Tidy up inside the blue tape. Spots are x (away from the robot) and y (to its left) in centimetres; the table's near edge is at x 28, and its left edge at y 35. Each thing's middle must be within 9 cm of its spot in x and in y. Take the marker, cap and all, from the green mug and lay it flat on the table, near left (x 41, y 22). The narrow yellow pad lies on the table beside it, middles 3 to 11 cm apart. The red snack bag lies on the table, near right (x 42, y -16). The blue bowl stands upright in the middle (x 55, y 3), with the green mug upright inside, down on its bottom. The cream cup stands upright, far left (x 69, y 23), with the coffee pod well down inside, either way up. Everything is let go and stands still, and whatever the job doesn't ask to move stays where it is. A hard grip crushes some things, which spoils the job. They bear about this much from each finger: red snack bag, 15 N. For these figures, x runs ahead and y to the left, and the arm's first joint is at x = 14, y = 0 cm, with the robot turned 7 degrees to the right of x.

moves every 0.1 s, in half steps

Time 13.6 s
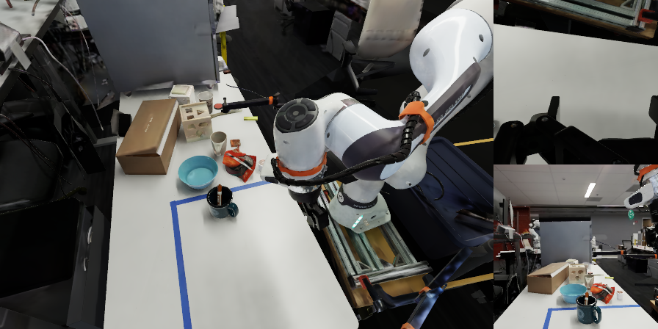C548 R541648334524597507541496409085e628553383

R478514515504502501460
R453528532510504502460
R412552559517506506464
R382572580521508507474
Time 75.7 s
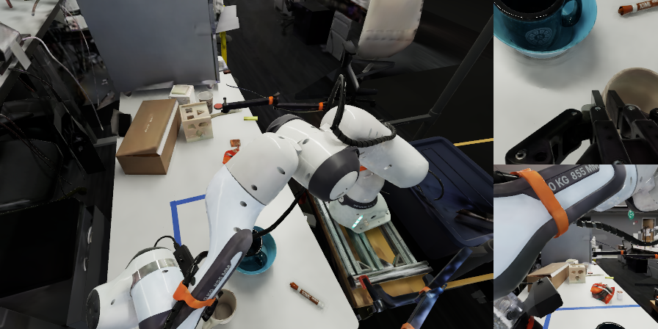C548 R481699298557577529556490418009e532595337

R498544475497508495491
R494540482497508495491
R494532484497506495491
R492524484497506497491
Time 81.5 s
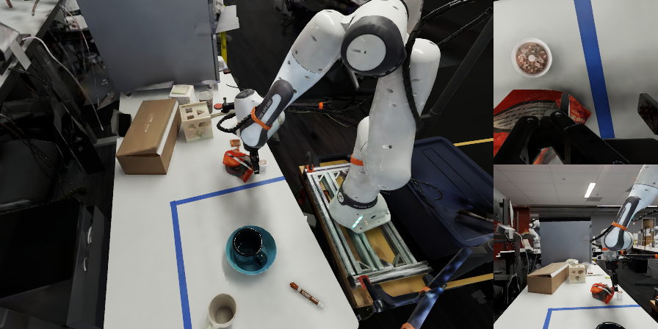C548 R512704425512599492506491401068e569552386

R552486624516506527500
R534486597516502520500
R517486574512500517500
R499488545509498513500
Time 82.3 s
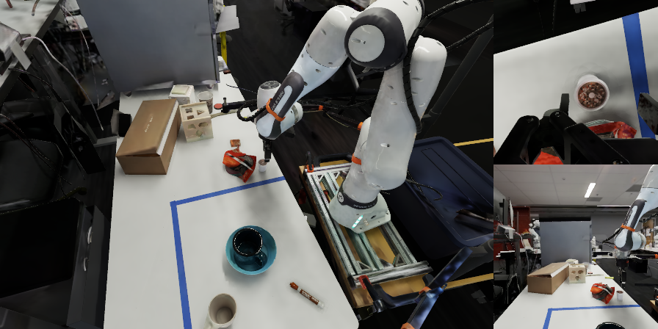C548 R522704441503600498502498400068e574551389

R476488513505496505500
R479488509503496505500
R484492506
R488494505
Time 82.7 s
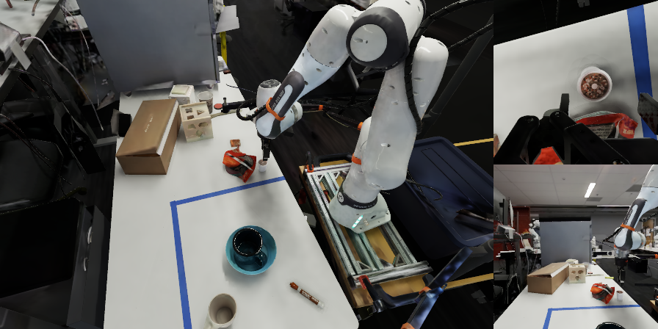C548 R520703441500600500504500400068e575551389

R494498507
R499502504
hold
hold
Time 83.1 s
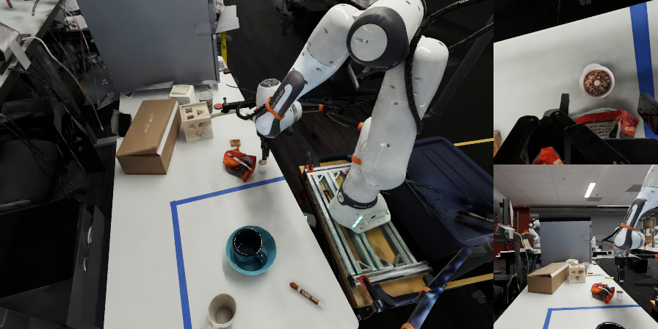C548 R519702442500600500504500400068e575551389

hold
hold
hold
hold
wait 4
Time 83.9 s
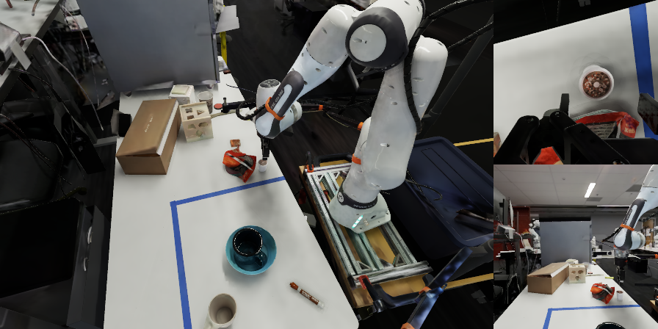C548 R520703442500600500504500400068e574551389

hold
R500512502
R501524504
R501542504
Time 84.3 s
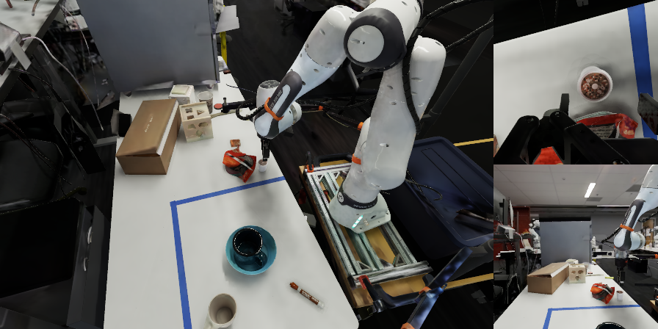C548 R520704441500600498504498400068e572552390

R500554508
R500560510
R500560510
R499552512
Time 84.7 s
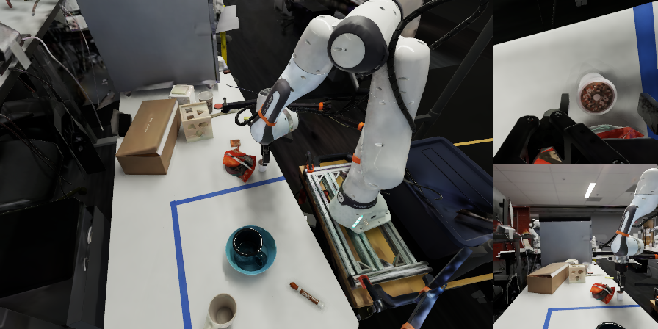C548 R520712441501600498504498400068e565555392

R497542512
R497526512
R497512512
R497504512
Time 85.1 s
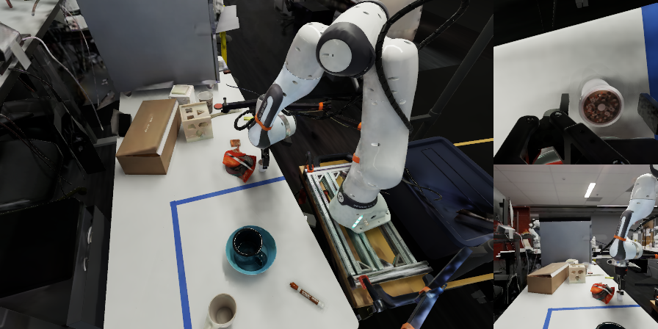C548 R520717441501600498504498400068e560558394

R496498509
R496498507503500503460
R498498508503500503460
R499498506504500501460
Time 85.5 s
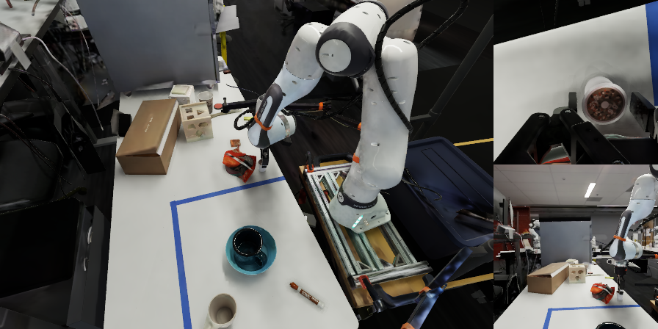C548 R520717442500600499504499400049e560558394

R501500502502500500460
R502500500502500500460
R502500499500500500461
R504500499500500500461
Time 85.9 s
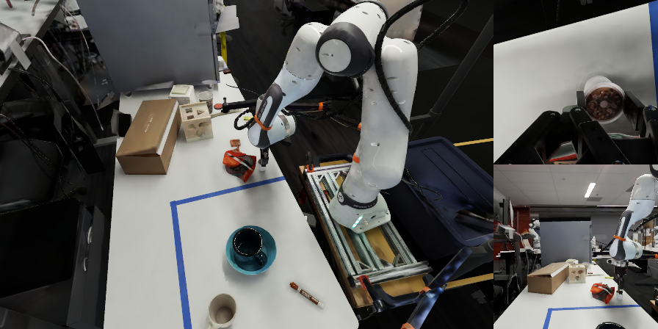C548 R519716443500600500504500400039e560558394

R505500497500500500461
R505500497
R505500497
R503500497
R503500497
R503500497
R503500497
R503500497
R503500497
R503500497
R503500497
R503500497
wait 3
